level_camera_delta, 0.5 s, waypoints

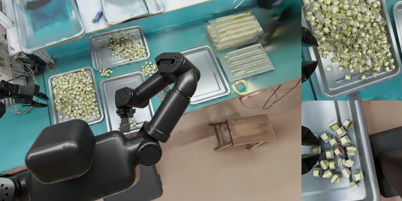R -135 1032 218, 0 100 -1, -100 0 -6, 14. L -570 908 263, 26 97 1, 2 0 -100, 26. Camera 1062, 0 96 29, 100 0 0

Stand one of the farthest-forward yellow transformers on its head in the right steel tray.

R499504501500500500499 L500500500500500500502
